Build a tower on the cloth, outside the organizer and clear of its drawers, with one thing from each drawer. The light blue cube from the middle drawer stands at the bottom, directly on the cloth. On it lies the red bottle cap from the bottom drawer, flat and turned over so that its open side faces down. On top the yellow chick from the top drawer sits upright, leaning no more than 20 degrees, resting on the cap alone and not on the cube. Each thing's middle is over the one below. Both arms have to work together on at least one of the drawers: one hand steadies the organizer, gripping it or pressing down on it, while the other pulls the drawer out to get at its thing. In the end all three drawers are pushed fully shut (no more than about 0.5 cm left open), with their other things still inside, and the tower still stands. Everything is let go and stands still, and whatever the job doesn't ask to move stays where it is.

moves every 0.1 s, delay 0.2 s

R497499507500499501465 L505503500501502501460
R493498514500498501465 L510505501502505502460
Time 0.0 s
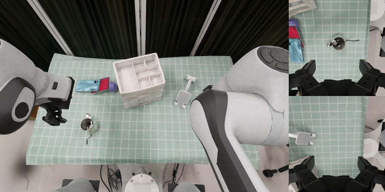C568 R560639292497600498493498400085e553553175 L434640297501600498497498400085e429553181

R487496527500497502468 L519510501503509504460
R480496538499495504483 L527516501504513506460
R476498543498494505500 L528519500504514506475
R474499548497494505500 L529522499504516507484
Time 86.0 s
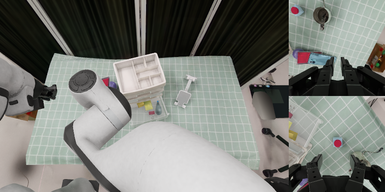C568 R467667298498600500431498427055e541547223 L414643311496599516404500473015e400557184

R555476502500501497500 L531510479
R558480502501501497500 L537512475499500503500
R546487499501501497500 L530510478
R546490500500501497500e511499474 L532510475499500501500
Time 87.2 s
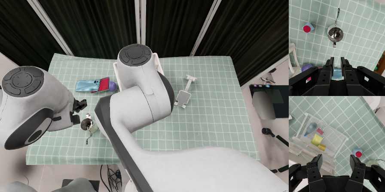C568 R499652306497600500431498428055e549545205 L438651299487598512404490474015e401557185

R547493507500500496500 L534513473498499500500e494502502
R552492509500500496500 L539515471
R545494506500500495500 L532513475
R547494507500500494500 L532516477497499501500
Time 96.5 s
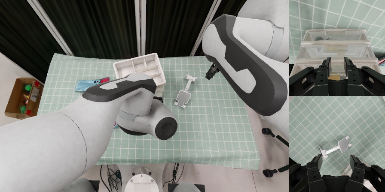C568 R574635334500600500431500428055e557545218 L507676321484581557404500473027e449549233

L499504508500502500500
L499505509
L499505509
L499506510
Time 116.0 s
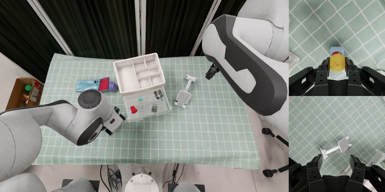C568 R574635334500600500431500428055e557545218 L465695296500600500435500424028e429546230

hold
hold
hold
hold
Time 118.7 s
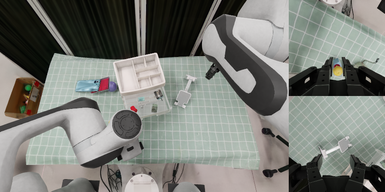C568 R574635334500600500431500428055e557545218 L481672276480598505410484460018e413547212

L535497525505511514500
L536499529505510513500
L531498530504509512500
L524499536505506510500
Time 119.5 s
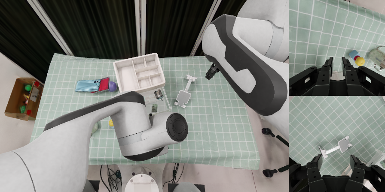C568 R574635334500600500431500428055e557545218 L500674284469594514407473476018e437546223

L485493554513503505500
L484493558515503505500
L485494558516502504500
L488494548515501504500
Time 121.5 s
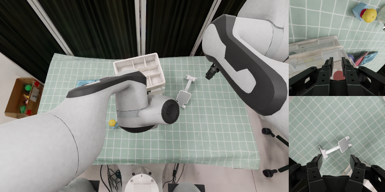C568 R574635334500600500431500428055e557545218 L493676316463585538407469479018e446548232

L497492517505499500500
L498493514505498500500
L499495509503498500500
L501498504
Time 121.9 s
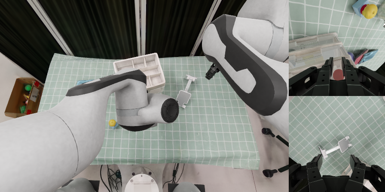C568 R574635334500600500431500428055e557545218 L492674319462584540408469478018e447548232

hold
hold
hold
hold
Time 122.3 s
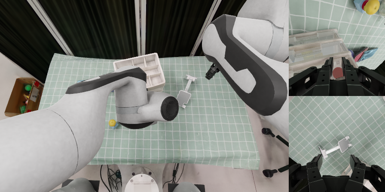C568 R574635334500600500431500428055e557545218 L492674321462583541408470476018e447548232

L498499498
L498499498
L498499498
L498499498
L499499498
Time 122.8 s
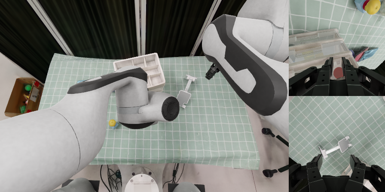C568 R574635334500600500431500428055e557545218 L492674321462583541408470476018e447549233

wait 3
L501499494
L502499488
L505495476
L507492468
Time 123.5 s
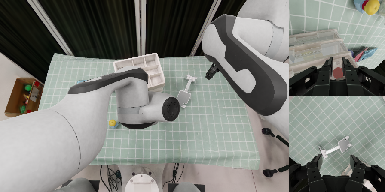C568 R574635334500600500431500428055e557545218 L492674321461582541408469476018e447548232

L506491467
L505481465
L503473463
L501472468
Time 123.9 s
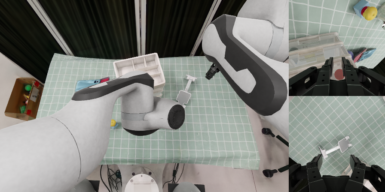C568 R574635334500600500431500428055e557545218 L495672315461581543408468476018e446548230

L499474473498500497500
L497484480497500498500
L496493484497500498500
L496499486496500499500
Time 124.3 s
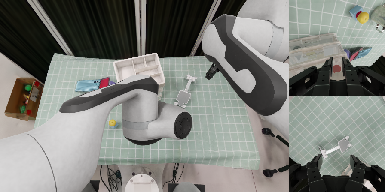C568 R574635334500600500431500428055e557545218 L497664310461581544408469475018e441546226

L497502487496500499500
L498503488496501499500
L498502488496501499500
L498501490496501499500
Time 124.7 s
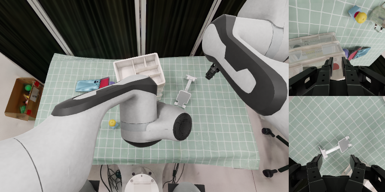C568 R574635334500600500431500428055e557545218 L496663309461581544408469475018e439546225

L498499493497501499500
L498498497
L498498500
hold
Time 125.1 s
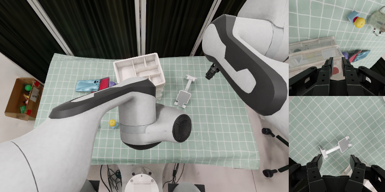C568 R574635334500600500431500428055e557545218 L496664306462582542408469476018e438546224

hold
L501502501
L502502501
L502502501
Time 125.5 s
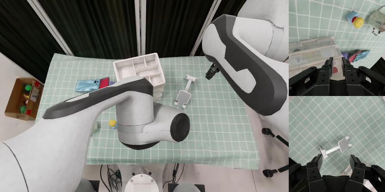C568 R574635334500600500431500428055e557545218 L495663306462583541408469476018e437546224

L502502501
L502502501
L501502501
L501502501
L501502501
L501502501
L501502501
L501502501
L502501501
L502501501
L502500501
L502500502
L502499502
L502499502
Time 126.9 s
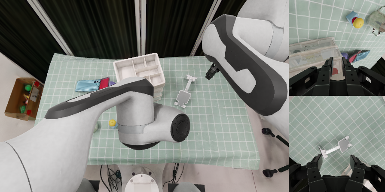C568 R574635334500600500431500428055e557545218 L495664306462583541408469477018e437546224

L501499502
hold
hold
hold
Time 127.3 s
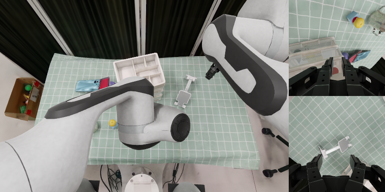C568 R574635334500600500431500428055e557545218 L496664306462583541408469477018e437546224

hold
hold
hold
hold
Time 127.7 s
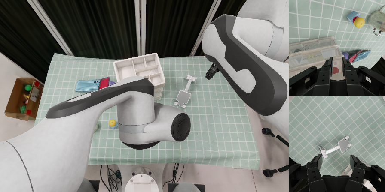C568 R574635334500600500431500428055e557545218 L496664306462583541408469477018e437546224

hold
hold
hold
hold
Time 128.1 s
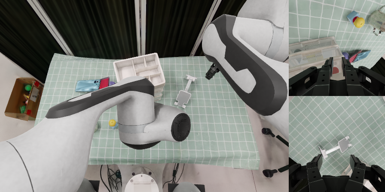C568 R574635334500600500431500428055e557545218 L496664306462583541408469477018e437546224

done
